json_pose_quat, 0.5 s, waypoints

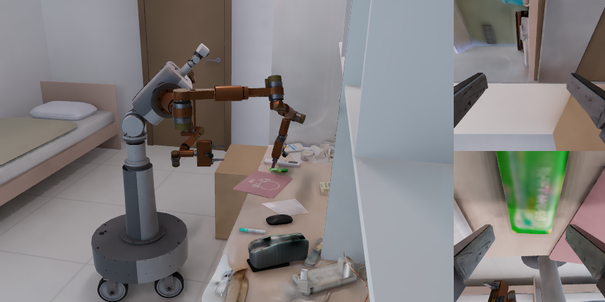R 746 -108 42, -19 8 -98, -38 -92 0, 65. L 493 188 1, 99 -10 0, 0 -1 -100, 72. Base. Camera 265 -2120 861, 10 93 -34, 99 -11 0
{"right": {"position": [0.746, -0.108, 0.042], "rotation": [0.021, -0.976, 0.193, 0.101], "gripper": 0.065}, "left": {"position": [0.493, 0.188, 0.001], "rotation": [0.473, -0.474, 0.523, -0.528], "gripper": 0.072}, "base": [0.000, 0.000, 0.000]}

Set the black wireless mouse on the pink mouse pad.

{"right": {"position": [0.747, -0.108, 0.063], "gripper": 0.066}, "left": {"position": [0.494, 0.187, 0.001], "rotation": [0.472, -0.474, 0.523, -0.528]}}
